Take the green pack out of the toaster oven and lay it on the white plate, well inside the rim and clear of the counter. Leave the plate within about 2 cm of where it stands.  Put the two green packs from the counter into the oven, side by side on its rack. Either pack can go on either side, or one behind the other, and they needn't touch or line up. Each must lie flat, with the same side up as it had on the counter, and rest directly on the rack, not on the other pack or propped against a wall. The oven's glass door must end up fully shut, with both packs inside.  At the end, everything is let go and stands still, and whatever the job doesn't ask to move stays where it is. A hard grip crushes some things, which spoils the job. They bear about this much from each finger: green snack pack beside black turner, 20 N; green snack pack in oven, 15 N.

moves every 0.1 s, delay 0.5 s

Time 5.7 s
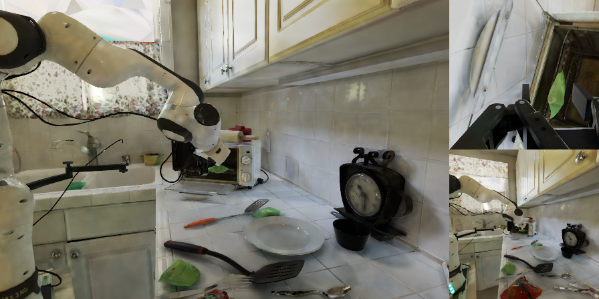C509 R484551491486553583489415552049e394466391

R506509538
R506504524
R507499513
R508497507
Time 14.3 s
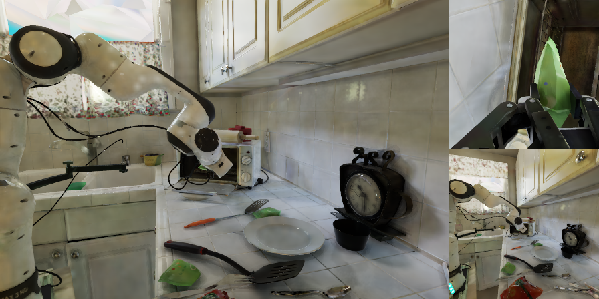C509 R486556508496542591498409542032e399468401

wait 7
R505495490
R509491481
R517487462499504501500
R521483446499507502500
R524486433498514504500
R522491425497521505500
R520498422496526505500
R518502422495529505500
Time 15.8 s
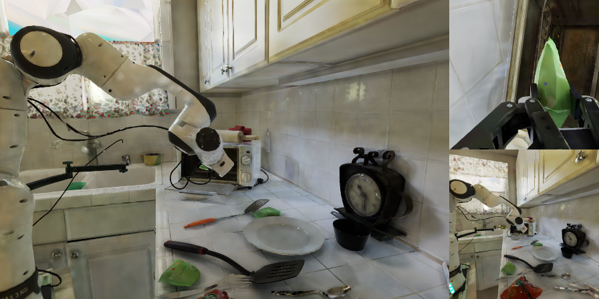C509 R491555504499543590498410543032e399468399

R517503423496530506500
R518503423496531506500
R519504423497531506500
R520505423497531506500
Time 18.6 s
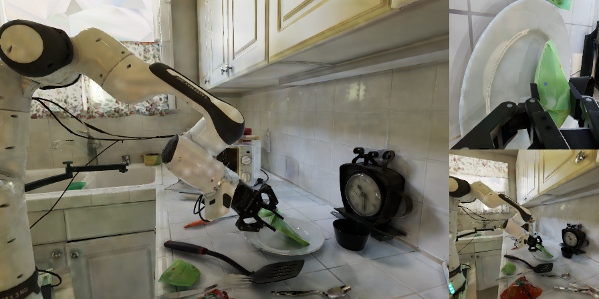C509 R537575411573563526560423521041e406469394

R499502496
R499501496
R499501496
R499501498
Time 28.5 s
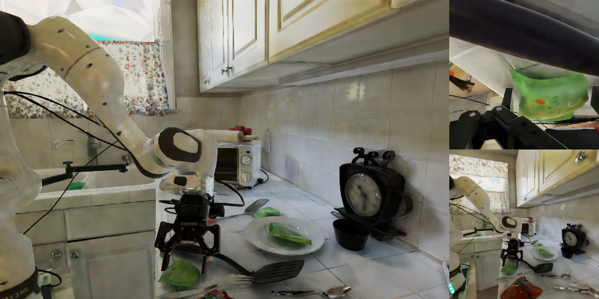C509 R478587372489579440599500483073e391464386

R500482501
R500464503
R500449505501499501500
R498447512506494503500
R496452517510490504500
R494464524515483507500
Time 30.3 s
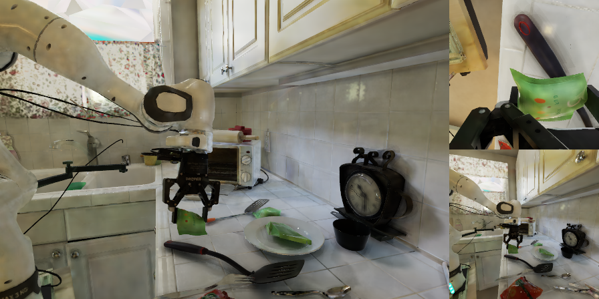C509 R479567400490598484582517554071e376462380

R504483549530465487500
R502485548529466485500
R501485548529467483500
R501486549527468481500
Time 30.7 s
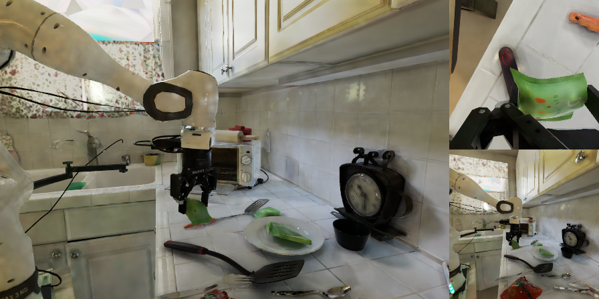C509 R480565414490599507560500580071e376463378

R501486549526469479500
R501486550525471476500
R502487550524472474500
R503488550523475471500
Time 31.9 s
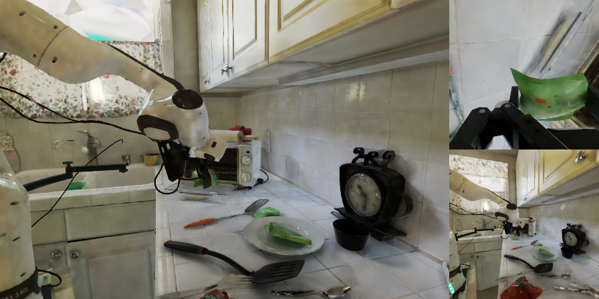C509 R482556464503570571454438564071e381463375

R515495552497494462500
R517498552496496463500
R518500552495497465500
R521506548495499473500
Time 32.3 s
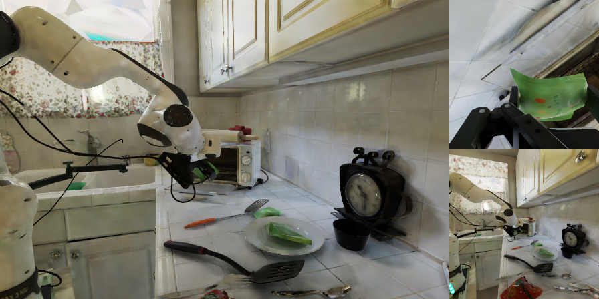C509 R482556484515559579423457547071e385463382

R525511544495501481500
R525511533496502488500
R524510524497503492500
R520505511497503495500
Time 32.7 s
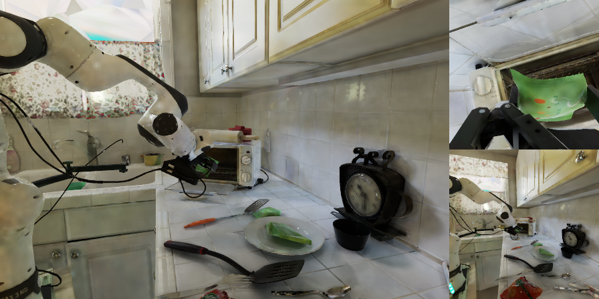C509 R482555499527552581411483541071e388464391

R516499503498503496500
R512495497498503496500
R510493494499503497500
R509493493499503497500
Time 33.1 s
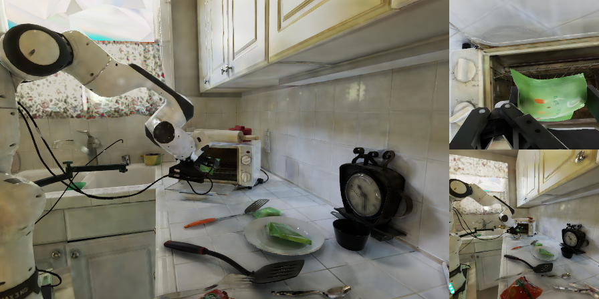C509 R486560513532550580408496540071e392467403

R508493493499503497500
R507494493499503497500
R505495495
R502496496
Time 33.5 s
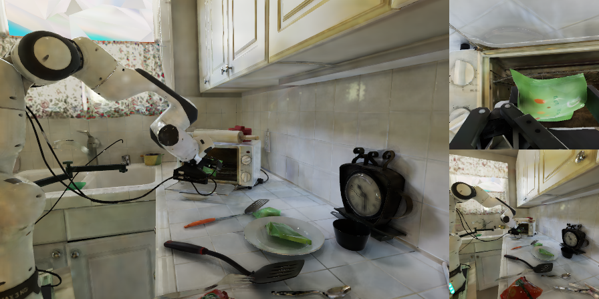C509 R487561515533550580408497540071e393468406

R500497497
R499498498
R499499498
R499500499
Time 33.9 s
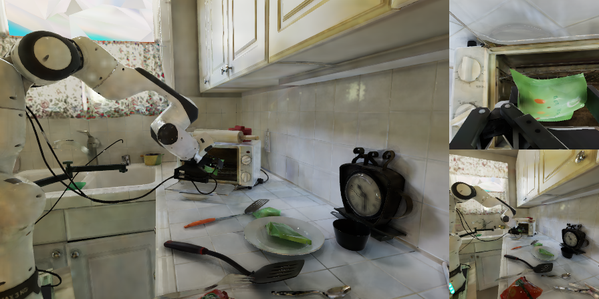C509 R489560514536550579409500542071e393468406

R499500499
R498501499
R498501499
R499501499
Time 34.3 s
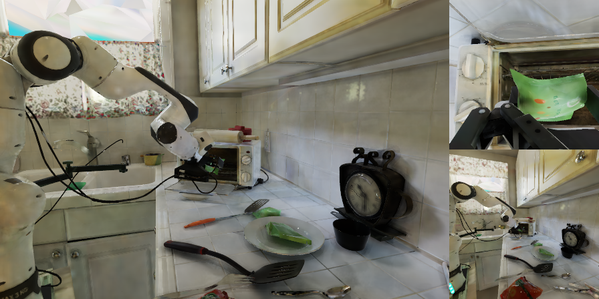C509 R490559514537550579409500542071e393468406

R499501499
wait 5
R503502511
R507504521501499500500
R514508540502499499500
R521513557503500499500
R526515566
R528517570
R528515566
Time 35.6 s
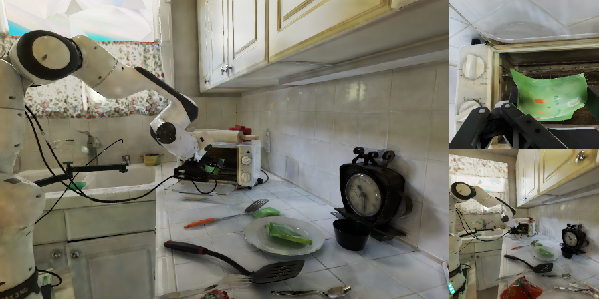C509 R489559514537550579409500542071e394469407

R527512561
R524511550
R521510541
R517513533
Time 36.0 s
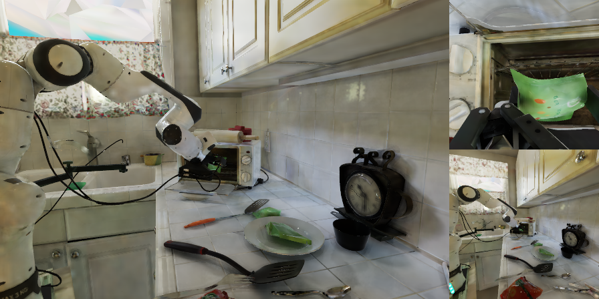C509 R494560529537547580409500542071e398474417

R515515529
R513517526497501502500
R512519525496501502500
R511518523496502502500
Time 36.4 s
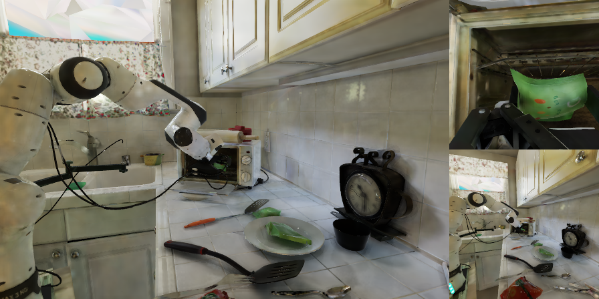C509 R499562540536546581409500541071e401480425

R511517521497502502500
R509514517
R508511513
R507508510499502501509
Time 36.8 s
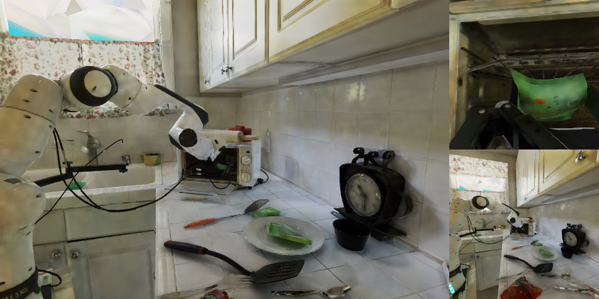C509 R501564546536548580409500540071e403484431

R506506509499502501509
R505506508500501501506
R504506507
R503506505
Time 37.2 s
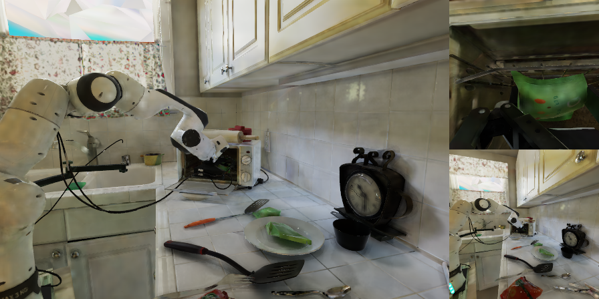C509 R502567549535549579409500541071e404488434

R502504503
hold
hold
R499498499
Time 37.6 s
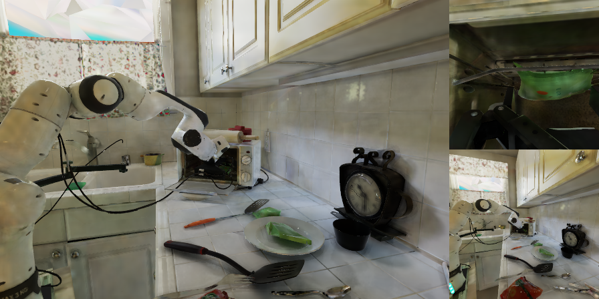C509 R503567550536550579409500541081e405489435

R499498498
R499499498
R498499498
R498499499
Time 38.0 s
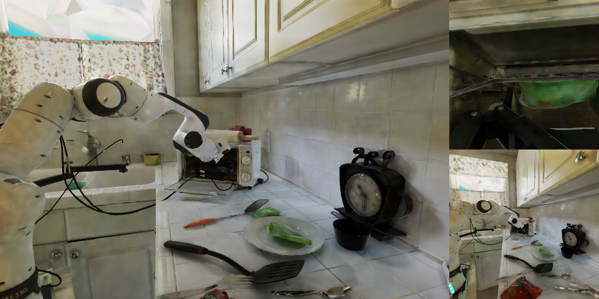C509 R504569551536550579409499542081e406491436

R498499499
R498499499
R498499499
R496493493501500499500
R493488487503500498500
R490483481504500498500
R487480475505500497500
R482477465504499498500
R478476456502498498500
R472475445501498500500
R466474438500497501500
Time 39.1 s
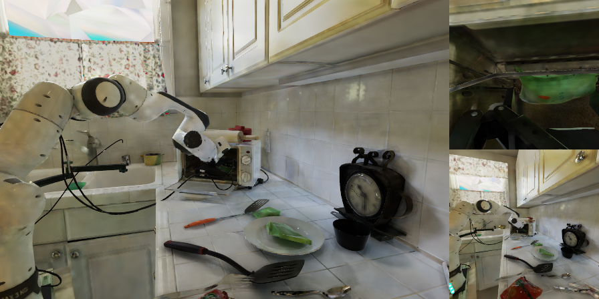C509 R504567550537548579410499543081e405488434

R470476435500497505500
R476479434500496508500
R490483432500497516506
R501487432500497523506
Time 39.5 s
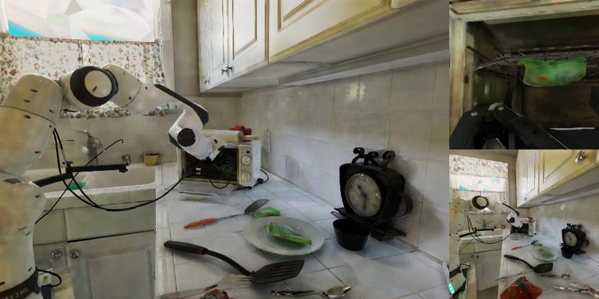C509 R500560538539547579410500544081e401480424

R510491429497501527500
R514494426494505529500
R513497430491511526500
R511499434488515524500
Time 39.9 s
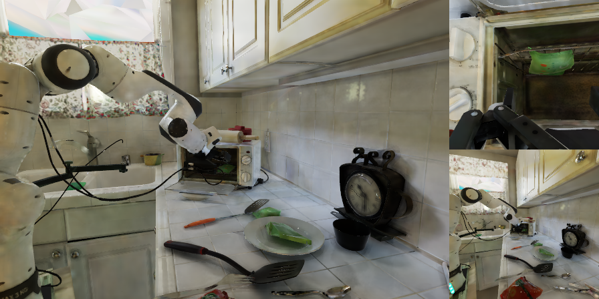C509 R497553520535552578410495543085e397471411

R510502439486519520500
R511504441484522518500
R510507445485523514500
R510509448486522511500
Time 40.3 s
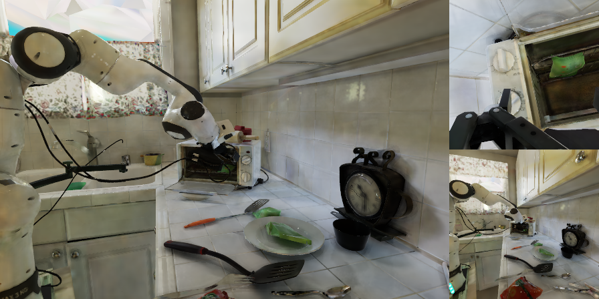C509 R506550498527565571417478551087e395467400

R512511445487524508500
R515513441487527505500
R517514437489529500500
R518514436490530496500
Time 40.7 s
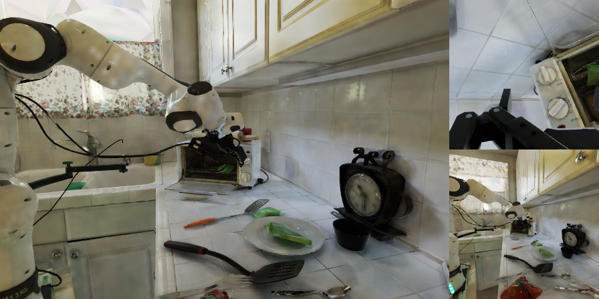C509 R511549483531578555431478570087e394466394

R516515442493528493500
R513515448495525493500
R512521461497519494500
R512527471498514496500
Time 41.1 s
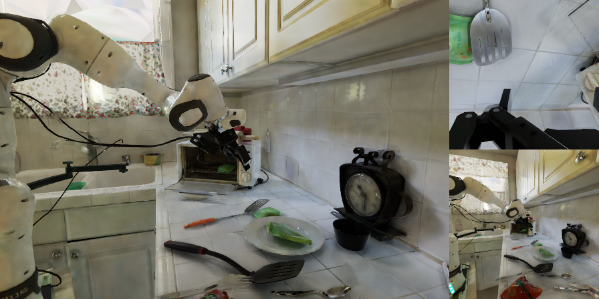C509 R518550467540585533452488587087e393465391

R510529482499509498500
R510530489500506500500
R508524493500504501500
R506517493500503501500
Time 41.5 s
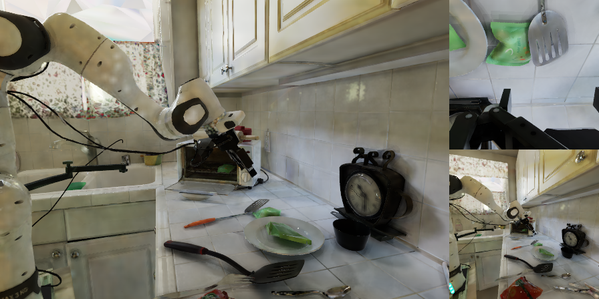C509 R524554451555582514477499597087e394465389

R505511493499503501500
R504507492
R504506492
R504506492
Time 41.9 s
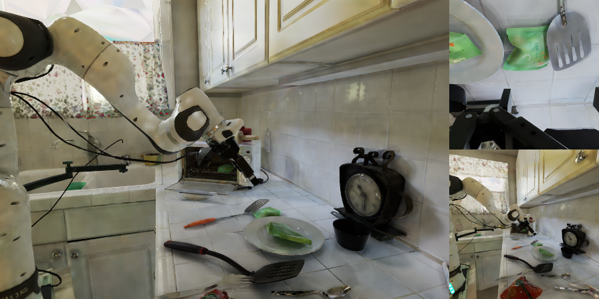C509 R526559450557581512481499598087e395465390

R504506493
R503505494
R502503497
hold
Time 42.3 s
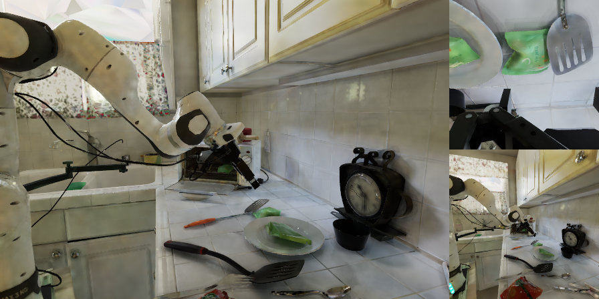C509 R526561450557581511482499598087e396466391

hold
hold
hold
hold
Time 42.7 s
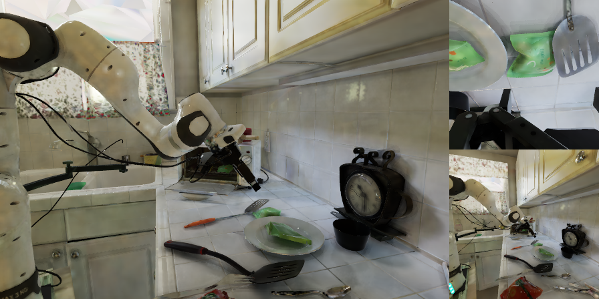C509 R527562448557582510483500599087e397466392

hold
hold
R496503499500501506460
R494506497499502511460
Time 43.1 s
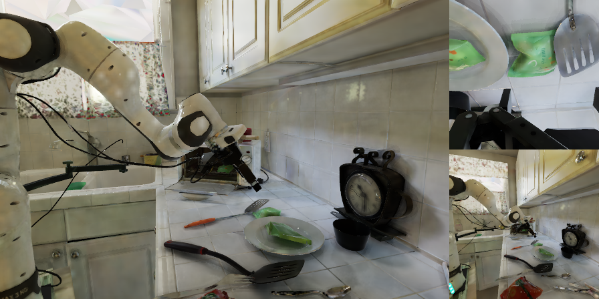C509 R527562448557582510483500599087e397466392

R490510495498503519460
R487514495498503525460
R486516495498504529460
R487518496498504530469
R491520497498503526479
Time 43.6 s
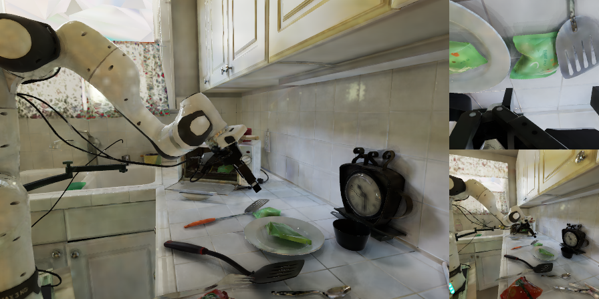C509 R526563446553584508486500599073e397466392

R495522498499502522489
R500530500500501515500
R502537502501499509500
R503539503502498505500
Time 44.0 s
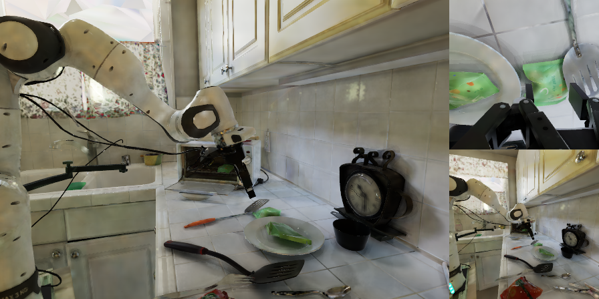C509 R520568442525597501494501600028e401468396

R502538503503498503500
R504530504504498501500
R505523504504498499500
R509514504504498499500
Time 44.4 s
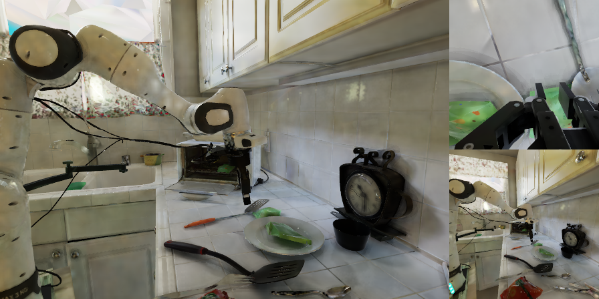C509 R519574441511599498497502600021e406470400

R511508505504498499500
R518504507505498499500
R525502508505498499500
R530502509504499499500
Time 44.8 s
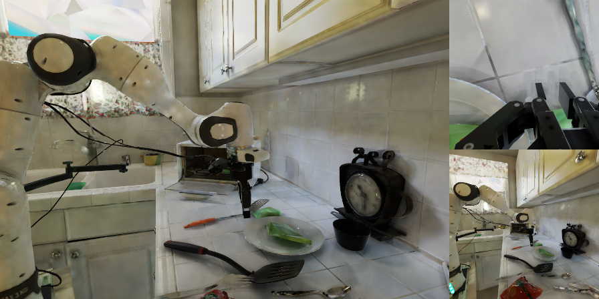C509 R518584441507600496497504600021e410473403

R533503510504499499500
R533504510503498500500
R532505510503498501500
R533504510503498502500
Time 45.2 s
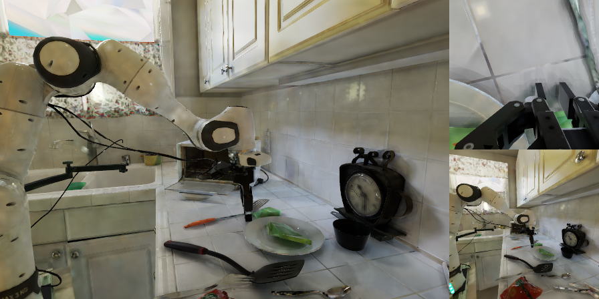C509 R521585442508600497496503600021e412475405

R533504510503498502500
R531504510503498502500
R528504509503498501500
R517497506504498501500
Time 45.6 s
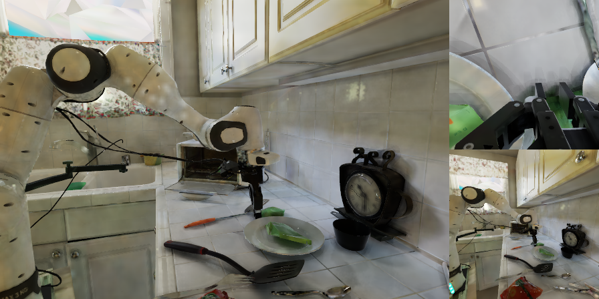C509 R529585444510599497497503600021e417479408

R507490504504498501500
R502474503504498501500
R500461502504498500500
R503460503504498494540
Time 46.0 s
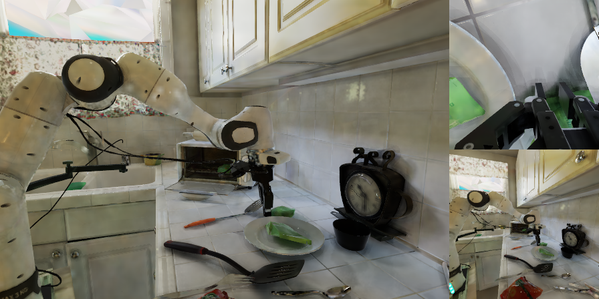C509 R538586446510599497497504600021e422484411

R506465503504499488540
R510474506503499478540
R513482509503500470540
R509488509503500469540
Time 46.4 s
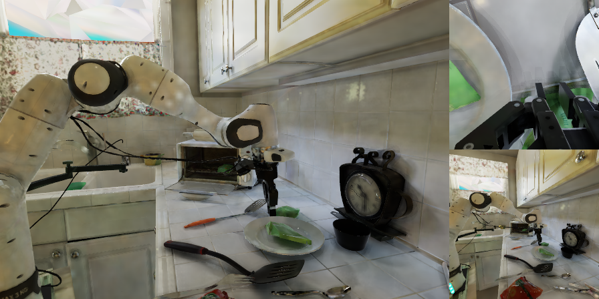C509 R540581447510599497497503600021e423484411

R505490508504500471533
R500492504504499477524
R498493500504499483514
R495495497504500490505
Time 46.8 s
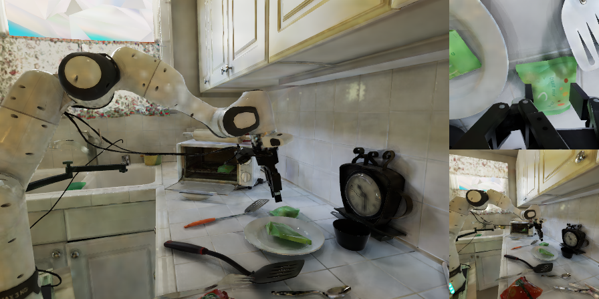C509 R546571450529596499496503600053e419481410

R494495496503500495500
R494496495503500497500
R494496496503499498500
R494497496503499498500
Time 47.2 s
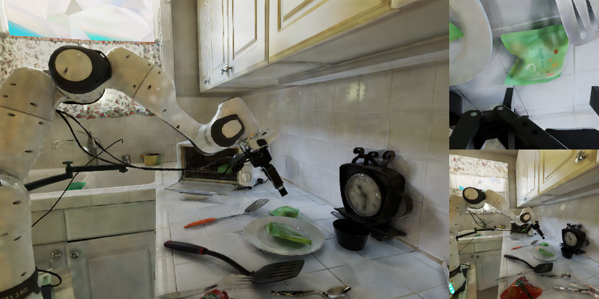C509 R550568454553585499497503600087e414478410

R494498496503499499500
R494499496
R496499498
R498499499
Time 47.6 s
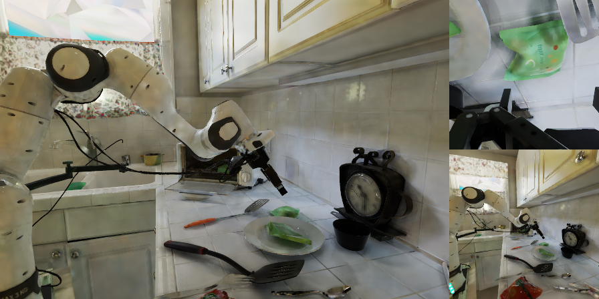C509 R550568453556583499497503600087e412477411

hold
hold
hold
hold
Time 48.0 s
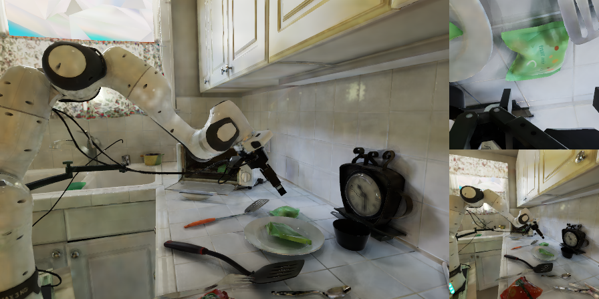C509 R548567452557582502497500600087e411476409

hold
hold
hold
hold
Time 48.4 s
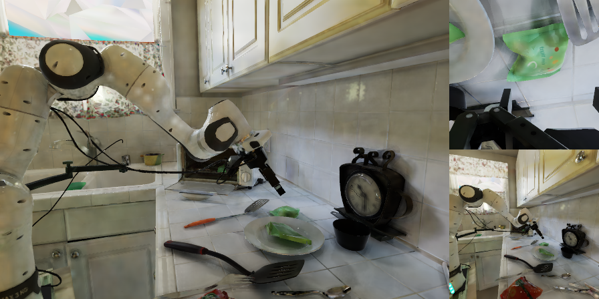C509 R548567452557582502497500600087e411476409

hold
R506508500500500502500
R510515499500500504500
R516525497499499507500
R521533496498499508500
R520534497498500508500
R517533500498500507500
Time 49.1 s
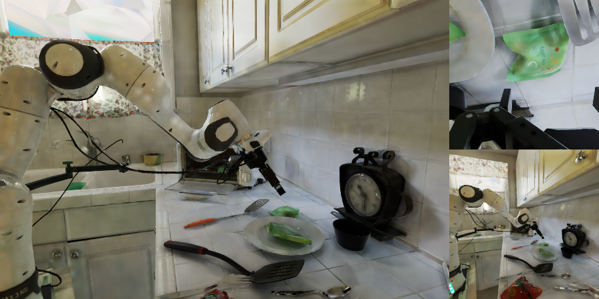C509 R548568452556583503496500600087e412476409

R511530502499500505500
R506527503499501503500
R504522503
R503519503
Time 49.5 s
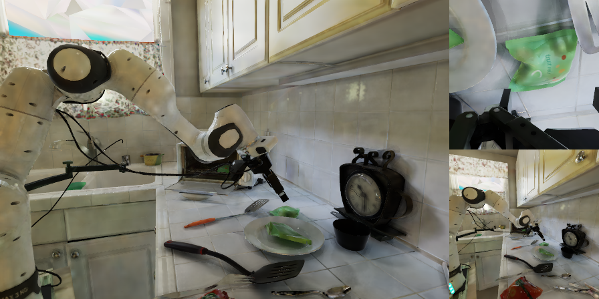C509 R551575450552585503495499600087e416479410

R504511504
R505506504
R505503504
R505501503
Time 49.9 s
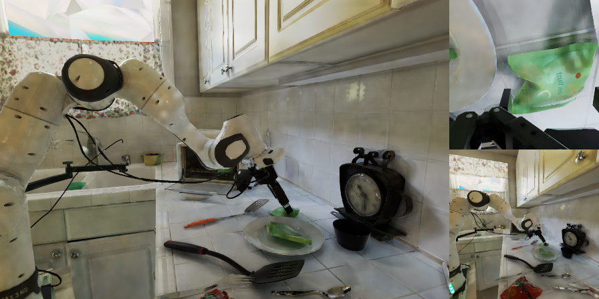C509 R553584450548587502495500600087e421483412

R505501503
R505501503
R504501503
R503501502
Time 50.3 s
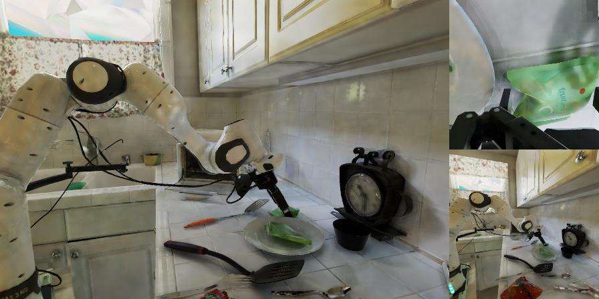C509 R553586450548588502494501600087e422484413

R502501501
hold
hold
hold
hold
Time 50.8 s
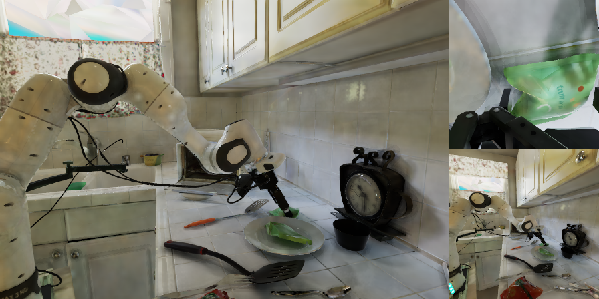C509 R554586451548587502495500600087e422485413

hold
R498499500500499500474
R498499499500499500474
R498499499500499500478
